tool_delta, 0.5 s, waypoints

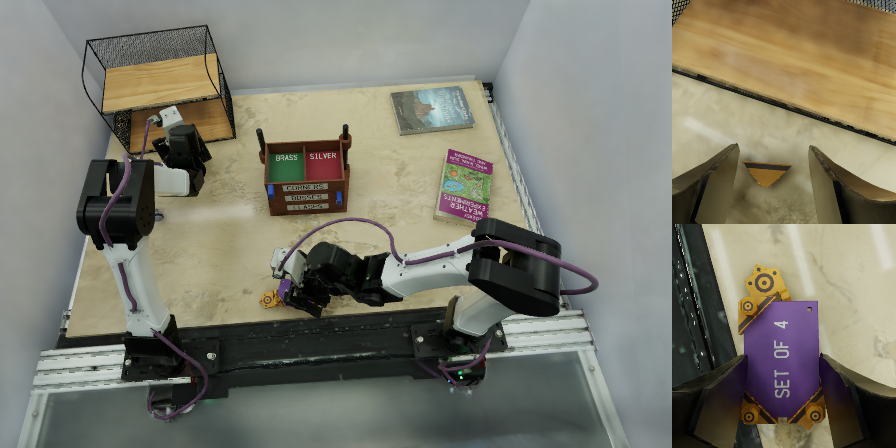R -86 851 278, -76 64 14, 18 0 98, 60. L -414 862 673, -47 40 79, 85 -2 52, 58. Camera 902, -1 88 47, 100 1 0

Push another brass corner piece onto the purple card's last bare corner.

R500500500500500500459 L478495503502494501501
